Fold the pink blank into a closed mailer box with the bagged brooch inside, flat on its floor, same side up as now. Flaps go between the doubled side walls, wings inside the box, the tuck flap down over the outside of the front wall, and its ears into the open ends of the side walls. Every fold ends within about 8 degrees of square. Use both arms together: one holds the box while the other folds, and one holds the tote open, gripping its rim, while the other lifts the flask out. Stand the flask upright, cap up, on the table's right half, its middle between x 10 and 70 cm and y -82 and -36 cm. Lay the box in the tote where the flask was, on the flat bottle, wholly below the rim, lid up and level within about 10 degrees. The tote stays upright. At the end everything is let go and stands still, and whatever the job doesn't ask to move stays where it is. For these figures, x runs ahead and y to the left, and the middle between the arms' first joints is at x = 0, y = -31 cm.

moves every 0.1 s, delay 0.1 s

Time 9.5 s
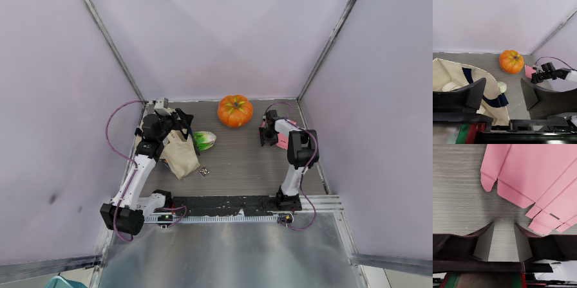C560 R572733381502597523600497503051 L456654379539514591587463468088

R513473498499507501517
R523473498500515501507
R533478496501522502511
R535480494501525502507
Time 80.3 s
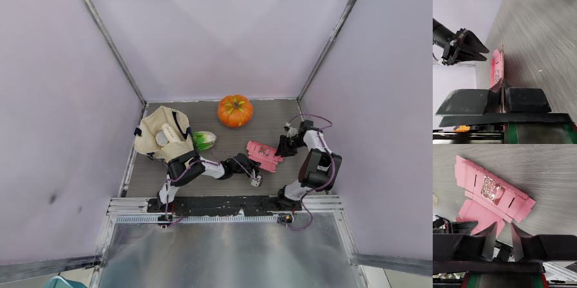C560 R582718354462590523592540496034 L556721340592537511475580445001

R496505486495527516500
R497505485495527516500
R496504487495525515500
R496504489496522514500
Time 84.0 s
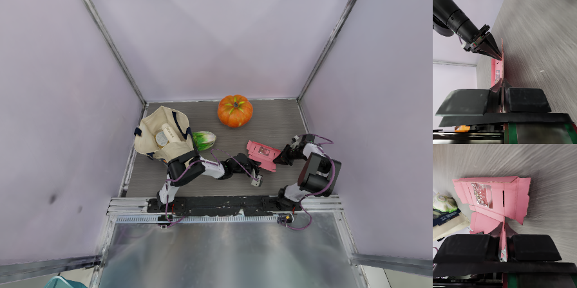C560 R578727350458585532573552455004 L556721341593536512476580445001

R506491505491498473500
R506491504491498473500 L500501498
R506491504491499473500 L500501498
R505491504491499473500 L501501497
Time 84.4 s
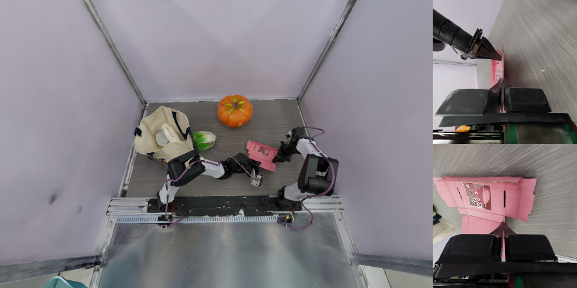C560 R577727351477595522585530457001 L556720341593536513476581446001

R506491504494500480500 L500501497
R506492504496501486500 L500502498
R506492503499502492514 L500502498
R506492504500502494509 L500502498
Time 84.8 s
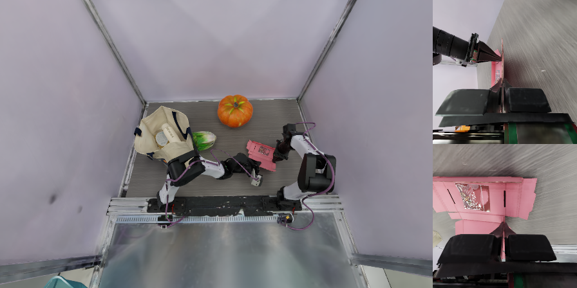C560 R577727351491599515590514458001 L556720341593535512476581446001

R505492505501501495507 L500502499
R505492506501500495500 L500502499
R505493505501500495500
R504496503501500496500
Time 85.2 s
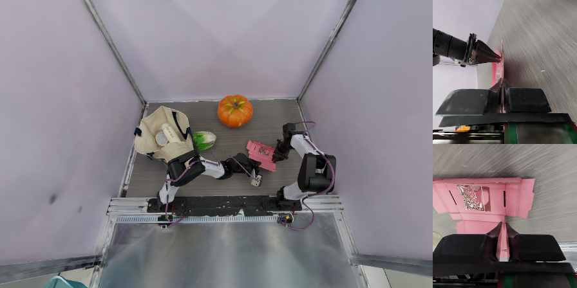C560 R577725352493599515589512456009 L556720341593535512476581446001

R503499500
R502500499500500499507
R501499500500500500507
R500499500500500500506
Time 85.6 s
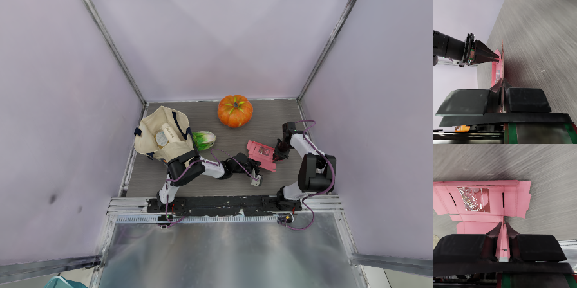C560 R578725352496599515589510456012 L556720341593535512476581446001

hold
hold
hold
R501489503501500500505
R503480504
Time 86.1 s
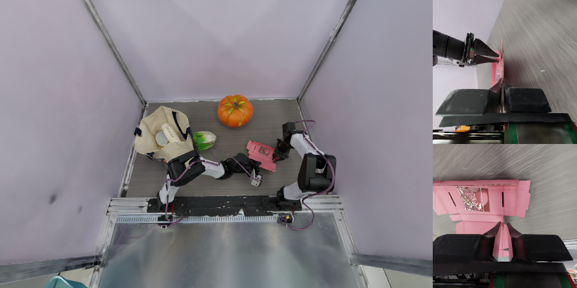C560 R578725352497599514589509456016 L556720341593536512476580446001

R503475504501499500505
R504477501
R498485499499499499500
R492492498497499497500
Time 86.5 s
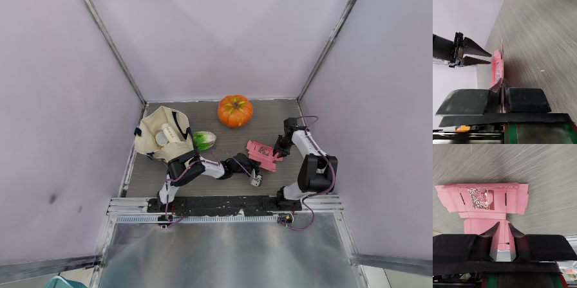C560 R578718354497599516589510456021 L556720341593536512476580446001

R479497504496498491506
R468499510495498487506
R469502511495499487505
R471505512494502485505
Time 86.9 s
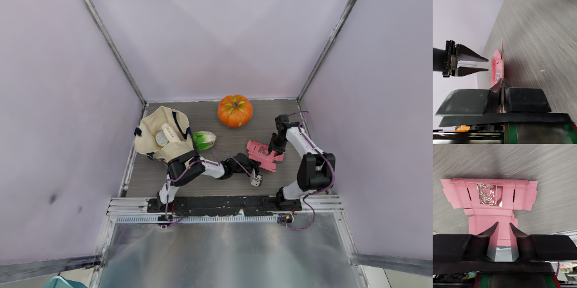C560 R570716357503599514592503462026 L556720341593536512476580446001

R473504511494504483505
R477503510495504483500
R473503509495502483505
R475503508495503481500
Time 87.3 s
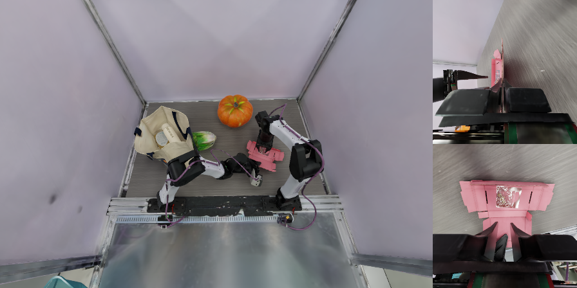C560 R558717362515598511593489464031 L556720341593536512476580446001

R480502508495503482500
R480503506495502483500
R486503502494503484500
R489501502495502484500
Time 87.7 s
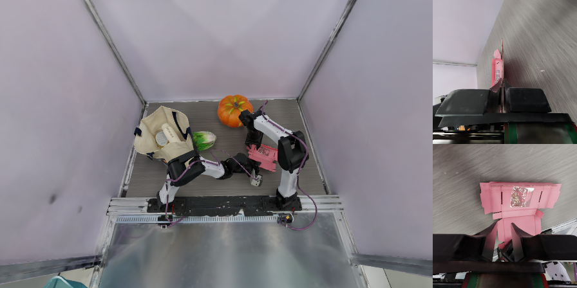C560 R548717367528596508591476466034 L556721341593536512476580445001

R491502501495502485500
R496502497495501487500
R502501496495502489500
R505501495496502491500
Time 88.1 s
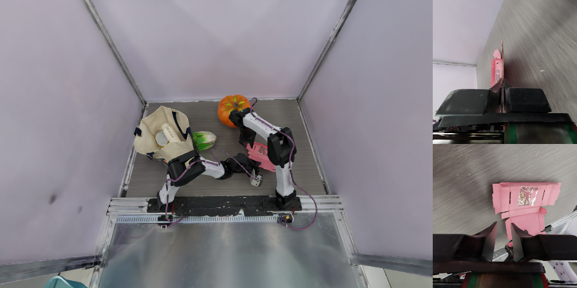C560 R541718369537593506588467466034 L556721341593536512476580445001

R507504495495501491500
R507508495493500492500
R507511494491500492500
R507512494490500492500
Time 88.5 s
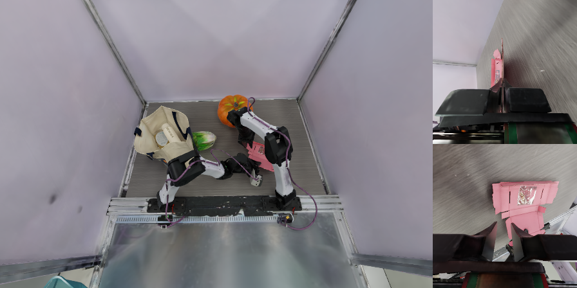C560 R541718370540591503587463466034 L556721341593536512476580445001

R508512494490500492500
R508509493492500493500
R508505493493500494500
R508502493495500495500
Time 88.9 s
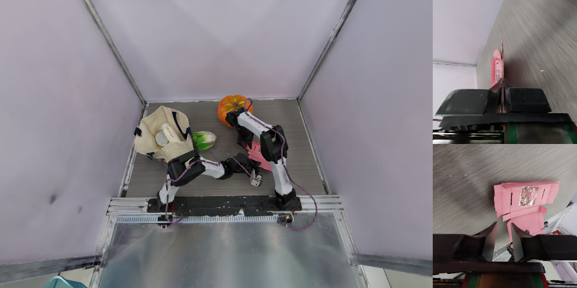C560 R541722370544590498585458469034 L556721341593536512476580445001

R507501494496500496500
R507502494496500496500
R507502494496500496500
R507502495497500496500
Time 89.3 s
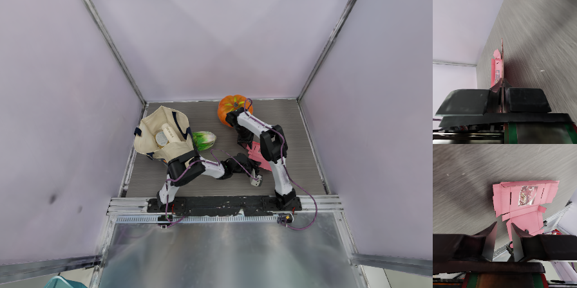C560 R541721369545589496585457469034 L556721341593536512476580445001

R506502497498500497500
R504501498
R503501499
R502501499
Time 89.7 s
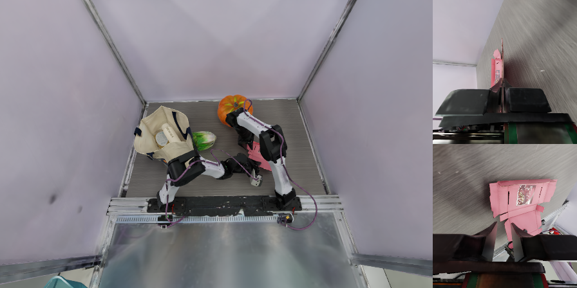C560 R542722368547588495584454471034 L556721341593536512476580445001

R502501499
R501501499
R501501499
hold
hold
R501501499
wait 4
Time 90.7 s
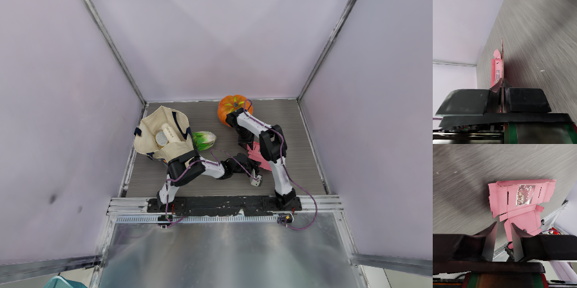C560 R543722368547588495583453471034 L556721341593536512476580445001

hold
R502507498500499500500
R504514497500498500500
R505516497
R502514501503498502500
R501510505505498503500
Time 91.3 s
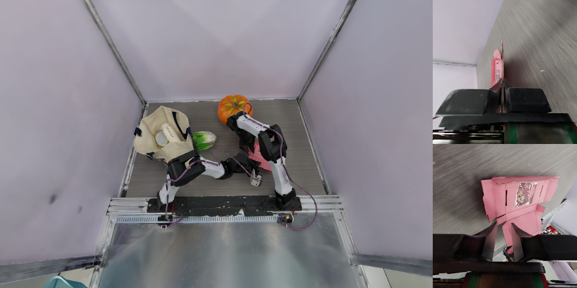C560 R545727364550586490582449473034 L556721341593536512476580445001

R500508505505498504500
R501502506506498504500
R502496508506498504500
R500488510506498504490
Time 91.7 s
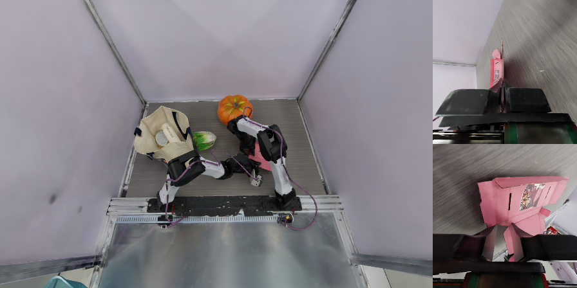C560 R546731363550586490582449473034 L556721341593536512476580445001

R499484511505498504490
R500481511504498503484
R500479511505498503491
R502478511505499503486
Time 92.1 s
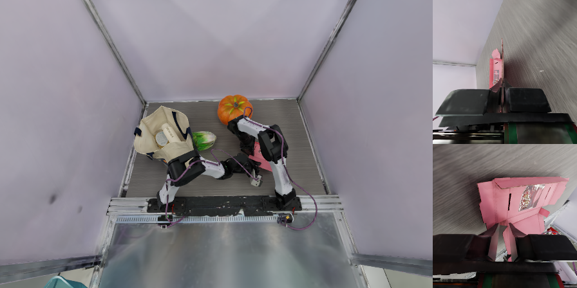C560 R546731363550586491582449474020 L556721341592536512476580445001

R502478510505499504491
R502479510508500510492
R500480510511501517500
R499483509513502523493
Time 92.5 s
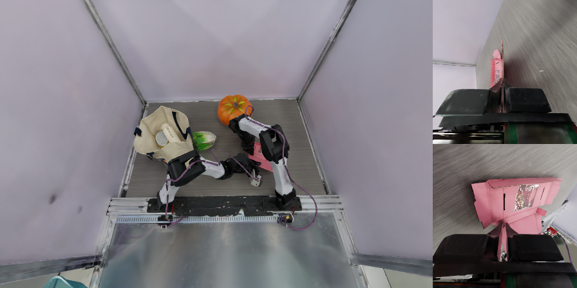C560 R548729363549587492583451472006 L556721341592536512476580445001

R495487509514503527495
R490492511515502529500
R488495511515502530500
R485495513512500525500
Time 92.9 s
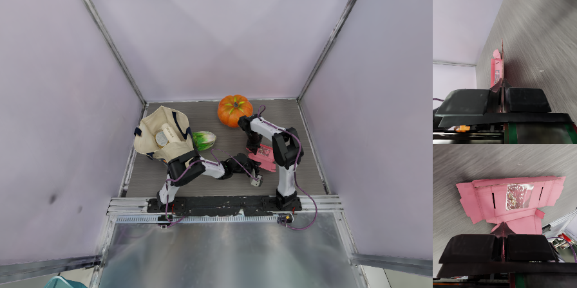C560 R552726362533594498588468464000 L556721341592536512476580445001

R484493516510498519500
R483493517508497513514
R485494513506497510509
R488493510505497508508
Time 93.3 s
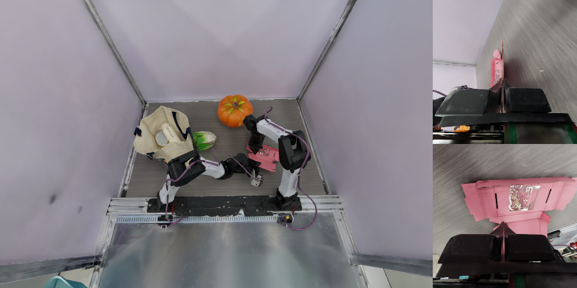C560 R551726363521598502590481461006 L556721341592536512476580445001

R489493509505497507500
R491493508505498506500
R494493506504499504500
R496495504503499502500
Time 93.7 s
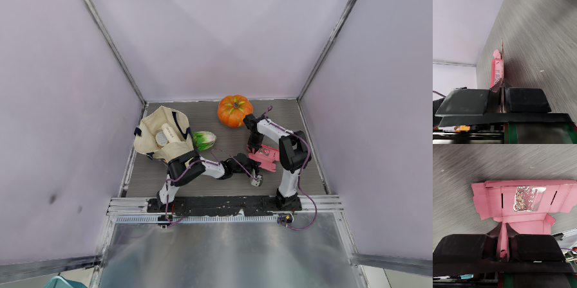C560 R549725364516599505591487462009 L556721341593536512476580445001

R499498502501500501507
R500500501500500500507
R500500500500500500506
hold
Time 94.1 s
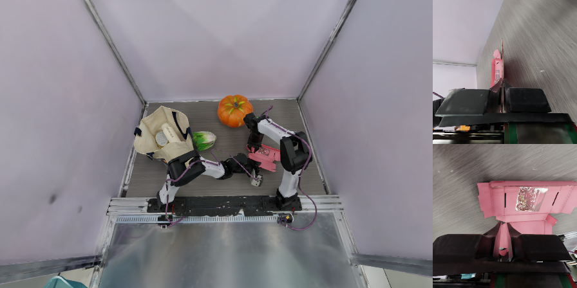C560 R548724365514599507592490462015 L556721341593536512476580445001

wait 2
R501491502
R500482504
R500476505500500499507
R500472506500500500507
R504480503499500500509 L499503499501500499499
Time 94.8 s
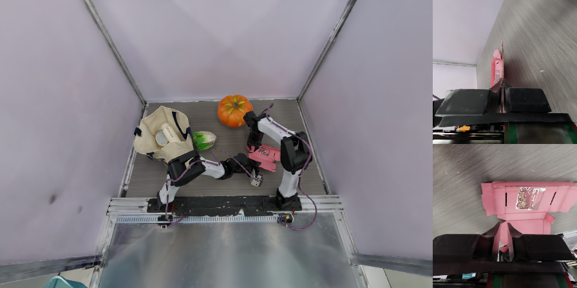C560 R547721367514599508592490462019 L556721341593536512476580445001

R508488498497500500505 L499506498503500499499
R522494498494501504532 L498510498505500498499
R533496499492502507530 L496516498505500499499
R532496500492501508521 L494520497504500501499
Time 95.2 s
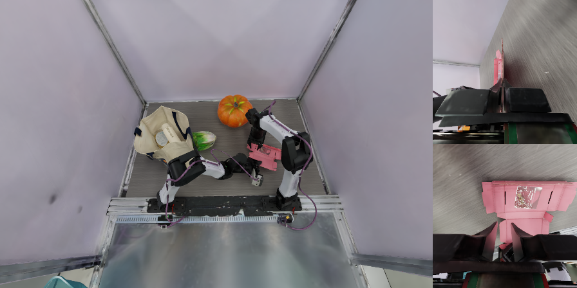C560 R551718367512599506592491461043 L557719342594532513479583448001

R533497499492500509531 L494520495504500501499
R527498497491498510529 L495517495504500500499
R525499497491497510521 L495516494503500500499
R518499498493497508500 L495516495
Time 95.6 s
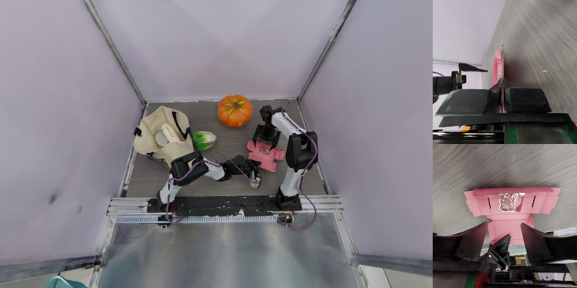C560 R563718368504600499591496458083 L556722342594530515480585452001

R510501498494497505500 L495513495
R503504498494497504500 L495511496
R499510498495497503500 L495512496
R499514499496498502500 L495513495
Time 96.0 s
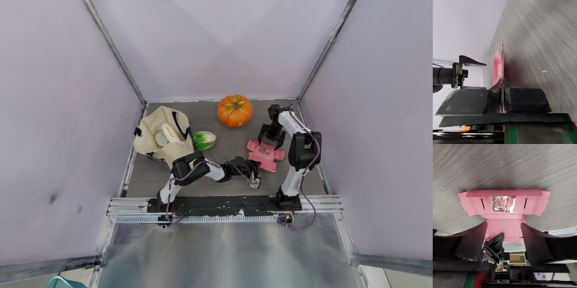C560 R568717368500600497591499459083 L556722342595528515482586453001

R498516499496499502500 L494513495500500503499
R499518499497500501500 L495513495499500503499
R499521497496500501500 L496510497
R499522496495500501500 L499504499
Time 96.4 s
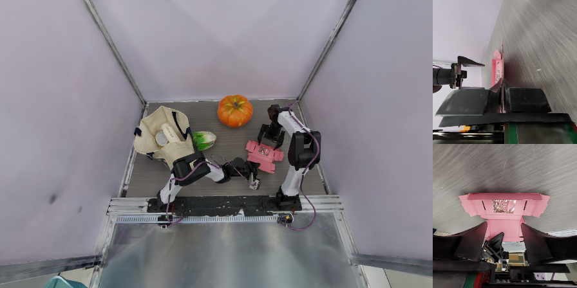C560 R567718369499600497592500460083 L555725341594530515480586453001

R499521497496500501500
R500521498496500501500
R500518497496500500500
R500515497496500500500
